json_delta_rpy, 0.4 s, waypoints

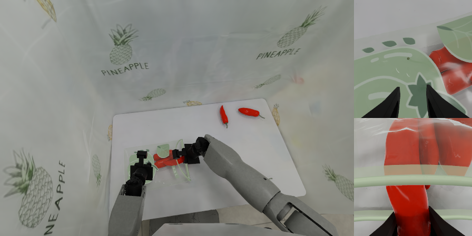R 409 16 38, -7 40 -91, 99 17 0, 32. L 373 213 81, 64 -5 -77, -8 -100 -1, 31. Base. Camera 162 58 964, 47 0 -88, 0 -100 0

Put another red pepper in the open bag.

{"right": {"position": {"x": -5.6, "y": 38.5, "z": -8.8}, "rotation": {"roll": 0.1, "pitch": 0.5, "yaw": -0.2}, "grip": 0.00}, "left": {"position": {"x": -3.5, "y": 0.2, "z": -2.8}, "rotation": {"roll": -0.1, "pitch": 1.3, "yaw": -0.3}}, "base": {"forward": -0.1, "left": -0.1, "turn_left": 0.0}}
